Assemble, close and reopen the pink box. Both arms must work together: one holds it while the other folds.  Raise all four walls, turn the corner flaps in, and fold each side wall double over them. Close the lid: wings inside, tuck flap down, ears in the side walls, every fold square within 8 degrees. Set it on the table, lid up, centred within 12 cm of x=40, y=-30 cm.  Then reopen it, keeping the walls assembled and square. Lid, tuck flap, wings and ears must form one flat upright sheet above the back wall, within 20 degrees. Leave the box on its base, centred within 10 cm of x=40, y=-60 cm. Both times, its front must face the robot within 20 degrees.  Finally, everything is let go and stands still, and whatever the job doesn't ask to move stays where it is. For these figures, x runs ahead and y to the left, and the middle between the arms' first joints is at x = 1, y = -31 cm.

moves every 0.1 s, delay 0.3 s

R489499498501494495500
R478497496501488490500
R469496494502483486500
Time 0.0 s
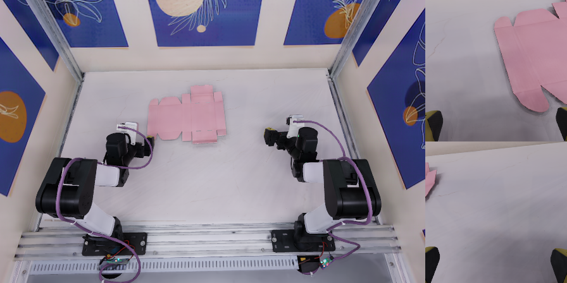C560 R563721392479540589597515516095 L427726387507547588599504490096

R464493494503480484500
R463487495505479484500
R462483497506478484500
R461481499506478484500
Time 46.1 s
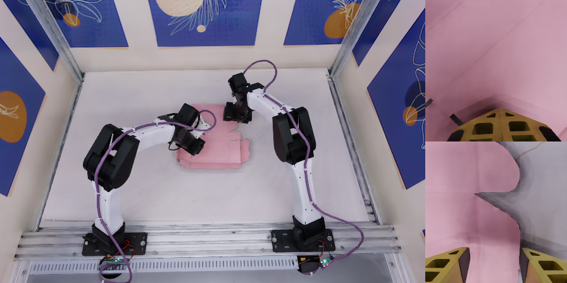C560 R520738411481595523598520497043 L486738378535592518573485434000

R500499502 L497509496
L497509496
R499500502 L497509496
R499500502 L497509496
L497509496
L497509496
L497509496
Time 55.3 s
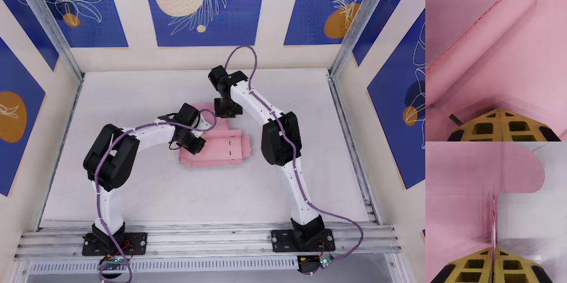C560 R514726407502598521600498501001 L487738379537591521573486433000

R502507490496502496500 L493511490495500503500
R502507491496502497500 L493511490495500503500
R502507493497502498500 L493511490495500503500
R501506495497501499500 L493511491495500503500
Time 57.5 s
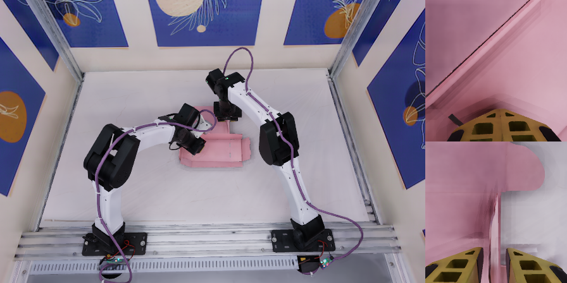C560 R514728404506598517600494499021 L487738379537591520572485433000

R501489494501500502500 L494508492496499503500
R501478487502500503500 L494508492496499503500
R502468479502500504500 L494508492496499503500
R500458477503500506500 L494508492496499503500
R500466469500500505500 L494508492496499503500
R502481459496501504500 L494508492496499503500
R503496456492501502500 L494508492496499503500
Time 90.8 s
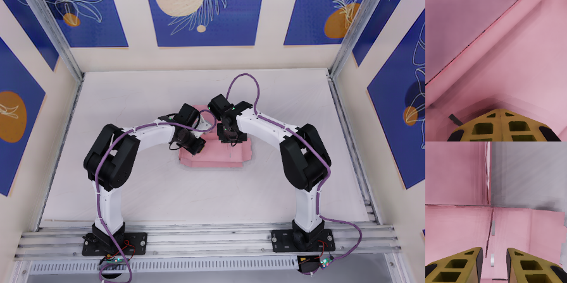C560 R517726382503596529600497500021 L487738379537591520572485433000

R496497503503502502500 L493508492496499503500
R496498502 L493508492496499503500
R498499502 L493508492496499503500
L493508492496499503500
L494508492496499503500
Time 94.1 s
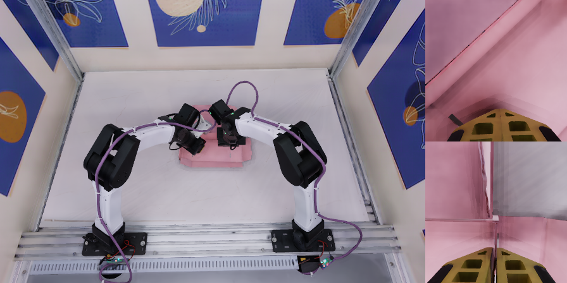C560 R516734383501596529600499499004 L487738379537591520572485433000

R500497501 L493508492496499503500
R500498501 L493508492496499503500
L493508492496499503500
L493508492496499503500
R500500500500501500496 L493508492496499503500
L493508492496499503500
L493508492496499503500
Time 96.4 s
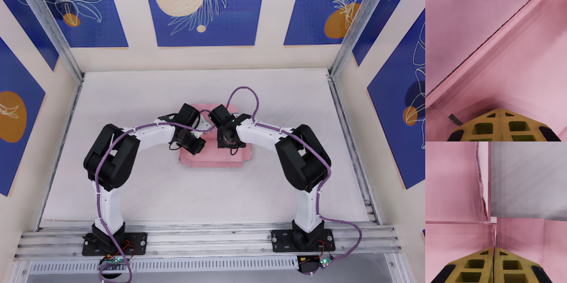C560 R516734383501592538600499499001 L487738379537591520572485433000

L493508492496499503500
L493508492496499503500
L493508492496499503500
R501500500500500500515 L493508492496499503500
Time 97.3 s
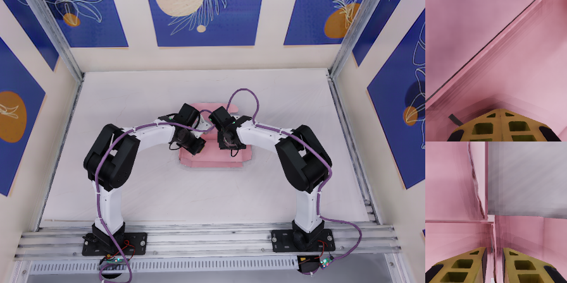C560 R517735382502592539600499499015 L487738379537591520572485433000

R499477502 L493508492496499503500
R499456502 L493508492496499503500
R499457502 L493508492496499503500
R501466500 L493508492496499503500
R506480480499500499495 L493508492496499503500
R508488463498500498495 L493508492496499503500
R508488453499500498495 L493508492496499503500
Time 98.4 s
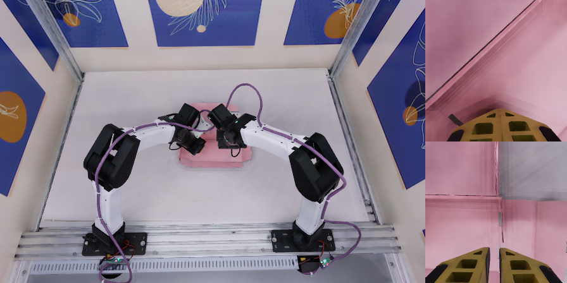C560 R515723376498591542600502501008 L487738379537591520572485433000

R499507459503503496500 L493508492496499503500
R500508471502503496500 L493508492496499503500
R500508477503504497500 L493508492496499503500
R499504482505505498507 L493508492496499503500
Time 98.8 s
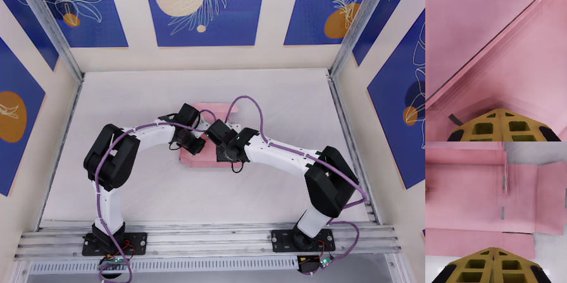C560 R514721362497590544600502502000 L487738379537591520572485433000

R498505481505504498500 L493508492496499503500
R497502485505503499500 L493508492496499503500
R500505493504503500500 L493508492496499503500
R502507498503503500500 L493508492496499503500
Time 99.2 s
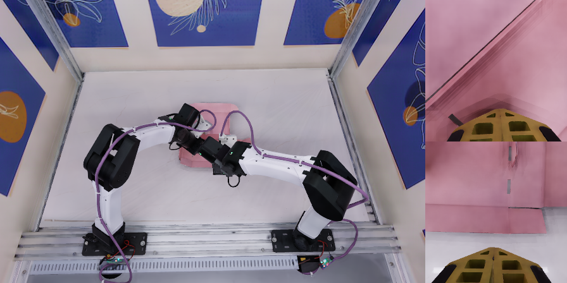C560 R511724353500589545600499502000 L487738379537591520572485433000

R501509499502502499500 L493508492496499503500
R499509499 L493508492496499503500
R499511499 L493508492496499503500
R500514498 L493508492496499503500
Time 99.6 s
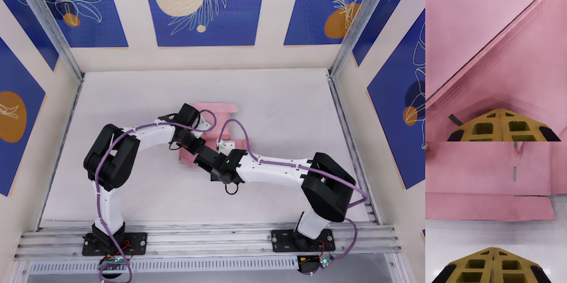C560 R510726350500588547600499500000 L487738379537591520572485433000

R501516497500501497500 L493508492496499503500
R501514498500501497500 L493508492496499503500
R502511498501501497500 L493508492496499503500
R503509499501501497500 L493508492496499503500
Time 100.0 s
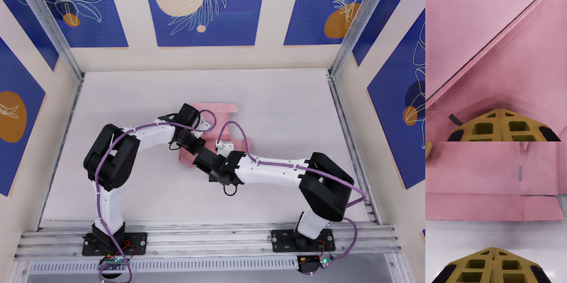C560 R509727350499588548600501500000 L487738379537591520572485433000

R504508498500501497500 L493508492496499503500
R505507499500501496500 L493508492496499503500
R505507498500500496500 L493508492496499503500
R505507498500500496500 L493508492496499503500
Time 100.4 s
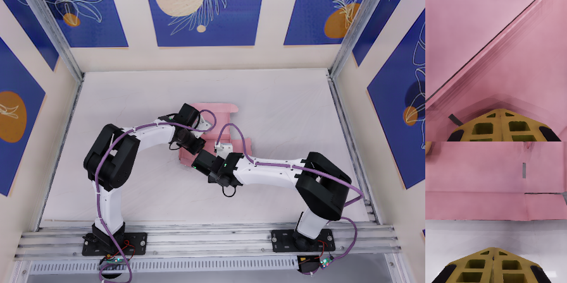C560 R508728350499587549600502500000 L487738379537591520572485433000

R505506498500500497500 L493508492496499503500
R504504499 L493508492496499503500
R503502500 L494508492496499503500
L493508492496499503500
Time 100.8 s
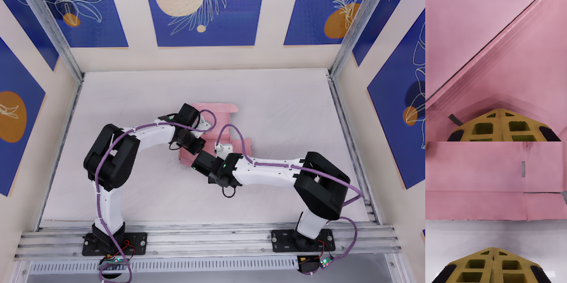C560 R508729350500587549600500499000 L487738379537591520572485433000

L493508492496499503500
L493508492496499503500
L493508492496499503500
R508500502498499507514 L493508492496499503500
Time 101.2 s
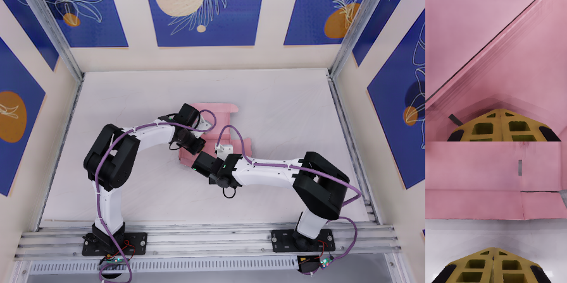C560 R509730350501587549600499499000 L487738379537591520572485433000

R516499504495499514509 L493508492496499503500
R521495505493498521512 L493508492496499503500
R514485509494496528507 L493508492496499503500
R506483508495493531514 L493508492496499503500
R503486506494490531510 L493508492496499503500
R502486505494489531514 L493508492496499503500
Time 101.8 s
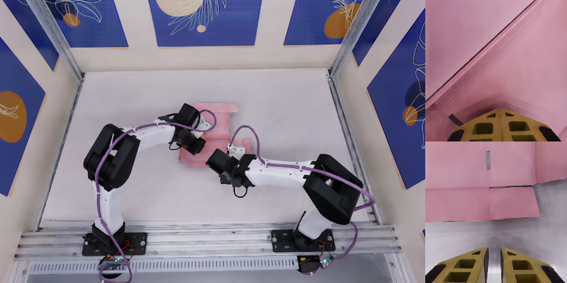C560 R519733350497590544600506495014 L487738379537591520572485433000

R501484505495488532509 L493508492496499503500
R500482505497487533514 L493508492496499503500
R498481504498487532510 L493508492496499503500
R491480502500487526505 L493508492496499503500
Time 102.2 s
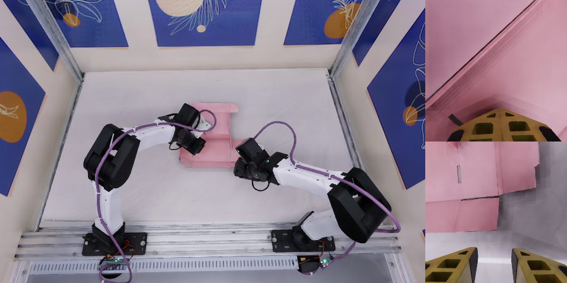C560 R528733353476590538595529490032 L487738379537591520572485433000

R481483503502486520500 L493508492496499503500
R476487504504487514500 L493508492496499503500
R477492505503489511500 L493508492496499503500
R480494506502491509500 L493508492496499503500
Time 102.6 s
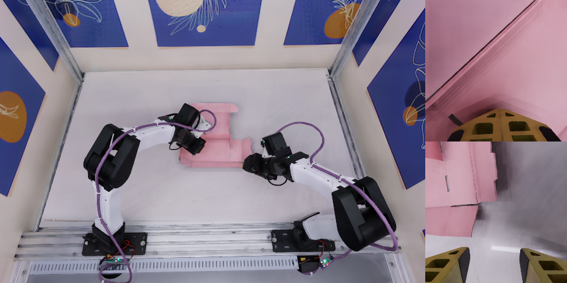C560 R534733355457585531587548487043 L487738379537591520572485433000

R482493508503492508500 L493508492496499503500
R482491509504492508500 L493508492496499503500
R482490511504493508500 L493508492496499503500
R482489511504493508500 L493508492496499503500
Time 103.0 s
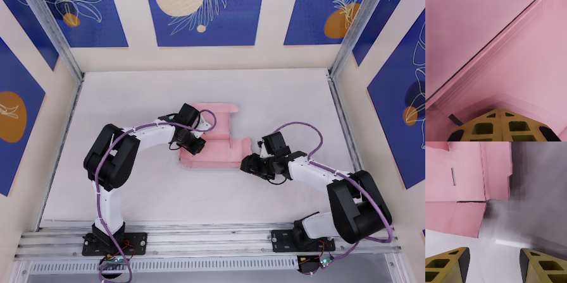C560 R531735354452584526585552490043 L487738379537591520572485433000

R484489509504493507500 L493508492496499503500
R487489506503494506500 L493508492496499503500
R488489504503494506500 L493508492496499503500
R489489503503494506500 L493508492496499503500
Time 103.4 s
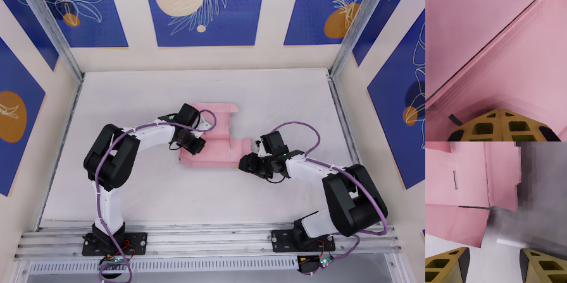C560 R529736356450582526584554492043 L487738379537591520572485433000

R489489503502495506500 L493508492496499503500
R489489503502495506500 L493508492496499503500
R490490503502495505500 L493508492496499503500
R492490505503496504500 L493508492496499503500
R494491505503498503500 L493508492496499503500
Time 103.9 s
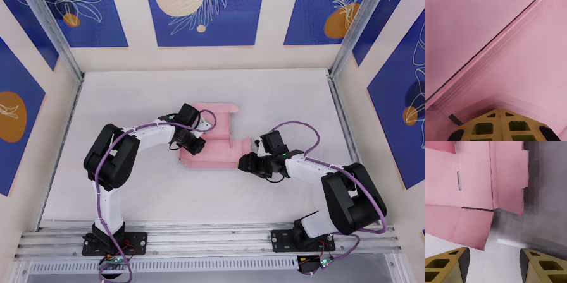C560 R528736356448582525584555493043 L487738379537591520572485433000

R496493504502499502500 L493508492496499503500
R498496503 L493508492496499503500
R499497503 L493508492496499503500
R500498502 L493508492496499503500
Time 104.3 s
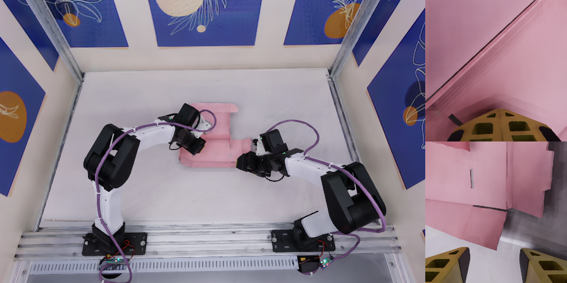C560 R526734356445580524582557497043 L487738379537591520572485433000

R500499502 L493508492496499503500
R501499501 L493508492496499503500
L493508492496499503500
L493508492496499503500
L493508492496499503500
R494500501 L493508492496499503500
R489500501 L493508492496499503500
R484500502 L493508492496499503500
R483503502 L493508492496499503500
R490500504501505499500 L493508492496499503500
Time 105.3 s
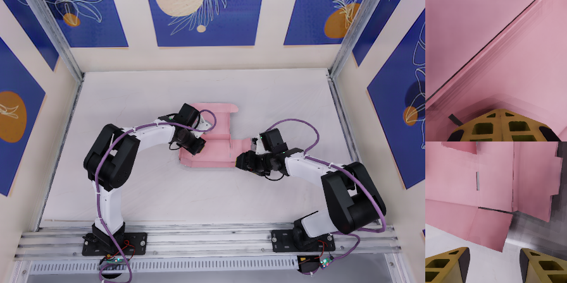C560 R525733357444579525581558499043 L487738379537591520572485433000

R491492506505507500500 L493508492496499503500
R490486510510508499500 L493508492496499503500
R488482512514509498500 L493508492496499503500
R489482513516510497500 L493508492496499503500
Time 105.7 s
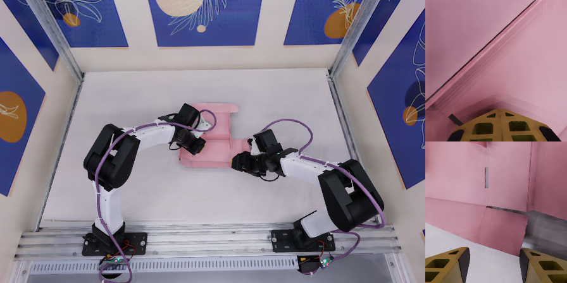C560 R522734356446580524583556498043 L487738379537591520572485433000

R497487514515514495500 L493508492496499503500
R502495514516516490495 L493508492496499503500
R503499512517517487495 L493508492496499503500
R503502511518517484494 L493508492496499503500
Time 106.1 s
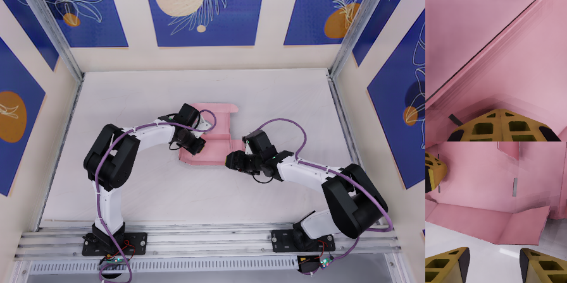C560 R516729358447577535583556503043 L487738379537591520572485433000

R506503512519518482500 L493508492496499503500
R509507514520518480494 L494508492496499503500
R510506516522517479495 L493508492496499503500
R510502518524516480494 L493508492496499503500
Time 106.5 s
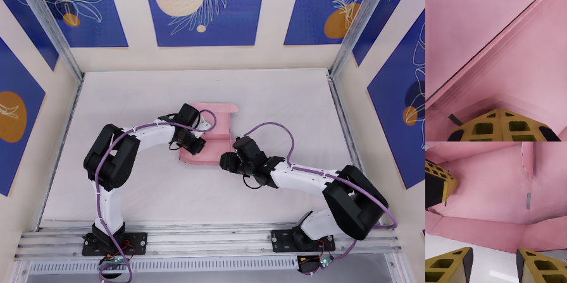C560 R512727359458575551589546505037 L487738379537591520572485433000

R509497518525515480500 L493508492496499503500
R511495517525513481494 L493508492496499503500
R514495515525511481494 L493508492496499503500
R518495513524510481494 L493508492496499503500
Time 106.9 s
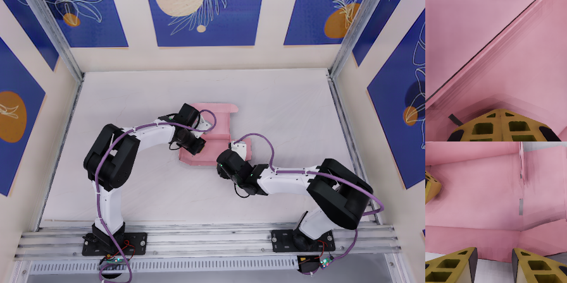C560 R512731360477571566596526505030 L487738379537591520572485433000

R519497510523509481494 L493508492496499503500
R519498506518507485494 L493508492496499503500
R519499503512506489494 L493508492496499503500
R519500501508506491494 L493508492496499503500
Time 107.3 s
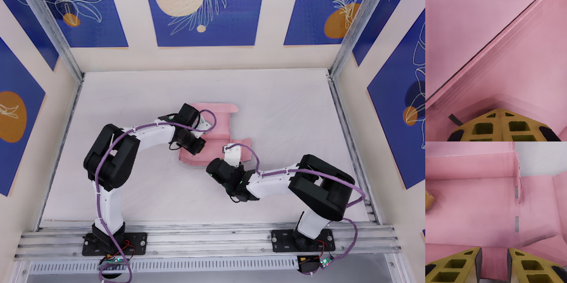C560 R511731363491559580599511504022 L487738379537591520572485433000

R517503500505505493494 L493508492496499503500
R517505498504505493495 L493508492496499503500
R516507497503504493495 L493508492496499503500
R515507497502504493500 L493508492496499503500
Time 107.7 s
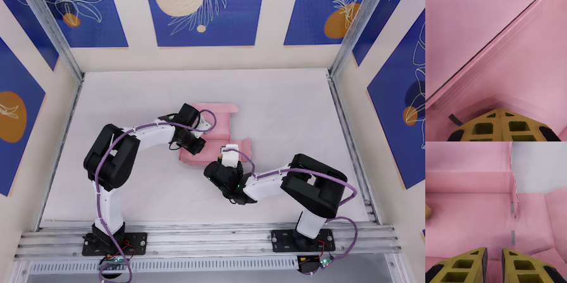C560 R512729365495551586600505503013 L487738379537591520572485433000

R511504498501503495500 L494508492496499503500
R506501499501502498500 L494508492496499503500
R504501499 L493508492496499503500
R502502499 L493508492496499503500
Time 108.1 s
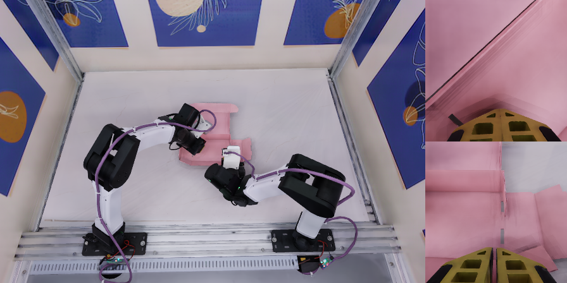C560 R515731365500549587600500500004 L487738379537591520572485433000

L493508492496499503500
L494508492496499503500
L494508492496499503500
R500487500499500500516 L494508492496499503500
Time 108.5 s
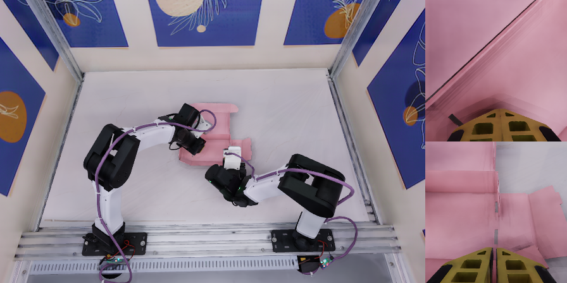C560 R516731365502548588600499499004 L487738379537591520572485433000

R500473500499500500516 L493508492496499503500
R499473500499500500508 L493508492496499503500
R496475502 L493508492496499503500
R501486500495499507507 L493508492496499503500
R508492497489498513507 L493508492496499503500
